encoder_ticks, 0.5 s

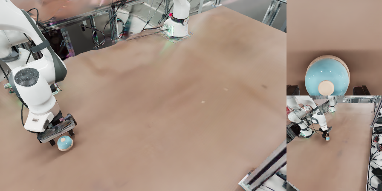R joints -1 5 1 -157 0 162 1, 390 4 35, 0 0 -100, 0 -100 0, 62. Camera 964 18 796, -55 40 -73, 59 81 0
2037,2106,2063,259,2050,3891,2061,62

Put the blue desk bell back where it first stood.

2035,2145,2063,277,2055,3910,2058,62
